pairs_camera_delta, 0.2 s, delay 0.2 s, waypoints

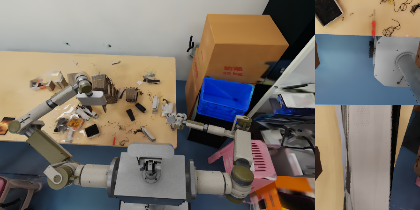R 129 135 1439, -9 22 97, 97 -21 14, 84. L -382 33 1106, 1 56 83, 100 0 -1, 84. Camera 1320, 0 -56 -83

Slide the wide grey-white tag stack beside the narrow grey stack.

R: position x=-2 y=+3 z=+12 rotation rx=+0.3 ry=+0.1 rz=-0.1 grip=+1 | L: position x=+3 y=+2 z=+1 rotation rx=+0.0 ry=+0.0 rz=+0.2
